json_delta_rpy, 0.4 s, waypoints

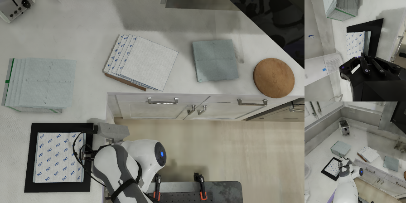R 320 385 61, 2 77 -63, 1 -63 -77, 2. Camera 299 193 990, 23 -7 -97, -2 -100 6

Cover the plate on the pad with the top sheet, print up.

{"arm": {"position": {"x": -0.2, "y": -2.5, "z": -2.6}, "rotation": {"roll": -1.0, "pitch": 1.1, "yaw": 0.0}, "grip": 0.23}}
